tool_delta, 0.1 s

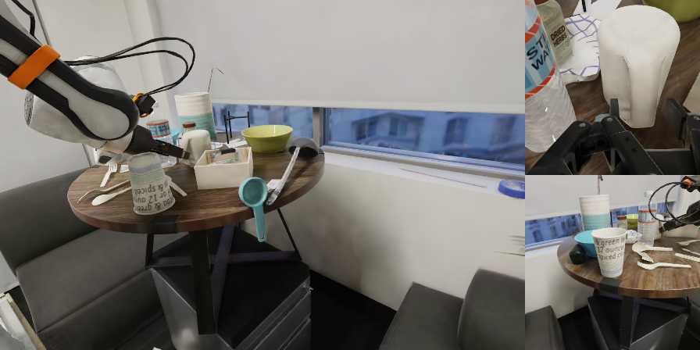R -252 216 722, 50 52 69, 80 2 -59, 49. Camera 271, -3 38 92, 100 7 0

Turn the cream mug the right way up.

R504502509500501498500
